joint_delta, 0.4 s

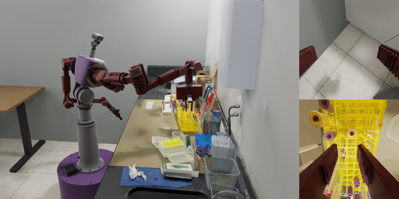R joints 68 12 -35 -74 92 106 116, 422 -770 112, 2 -5 -100, -83 55 -4, 27. L joints 76 89 -78 -84 10 47 -15, 514 405 -398, 58 1 -81, -2 -100 -2, 92. Base. Head -42 33. Camera -690 -1942 762, 53 78 -34, 83 -56 0

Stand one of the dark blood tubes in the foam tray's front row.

R487500502499510465508501 B500500500 E500500
